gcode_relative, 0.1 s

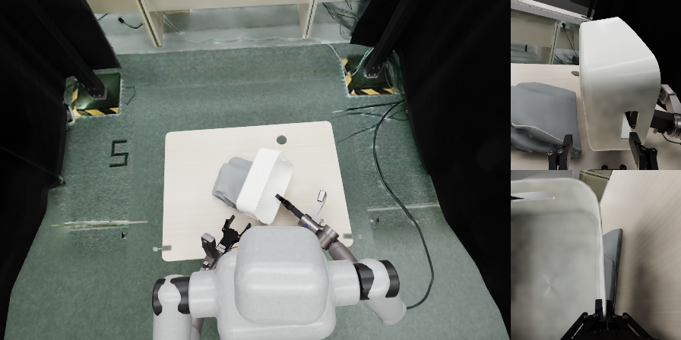R 344 -79 56, 74 65 -17, -1 -24 -97, 3. L 233 83 131, 80 -58 -12, -52 -79 32, 70. Camera 22 39 1296, 34 -2 -94, -7 -100 0

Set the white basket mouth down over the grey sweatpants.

T1 G91 G1 X0.0 Y0.0 Z0.0 A0.0 B0.0 C0.0 S0.0
